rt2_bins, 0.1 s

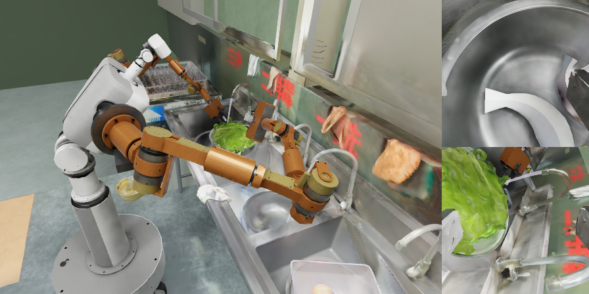R 495 -81 273, 11 92 -37, 49 28 83, 59. L 585 444 -22, 44 -46 -77, -64 -76 10, 61. Camera -18 -994 836, 31 76 -56, 93 -38 0

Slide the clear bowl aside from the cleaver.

0 128 128 128 128 128 128 77 138 127 135 127 120 123 74
